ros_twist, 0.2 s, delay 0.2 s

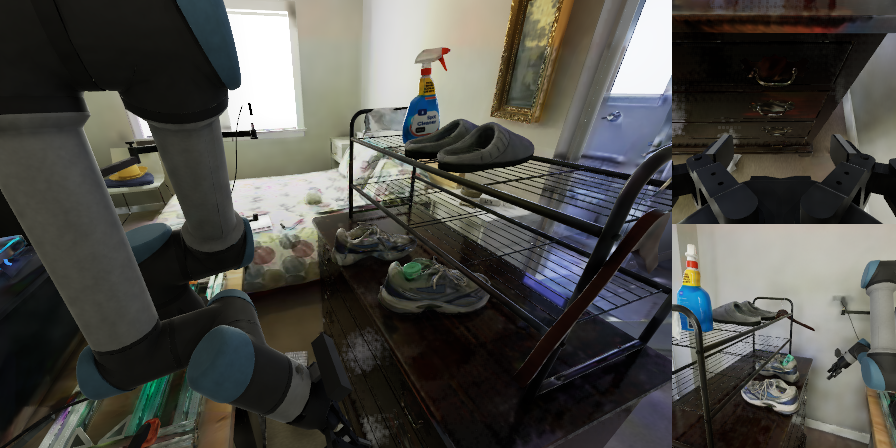R 349 -284 -35, 61 4 -79, 7 -100 1, 85. Camera 265 -545 474, 22 87 -44, 97 -25 -3

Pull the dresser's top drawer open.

twist: {linear: {x: 0.261, y: 0.037, z: -0.165}, angular: {x: -0.01, y: 0.14, z: 0.01}}
gripper: {position: 0.085}
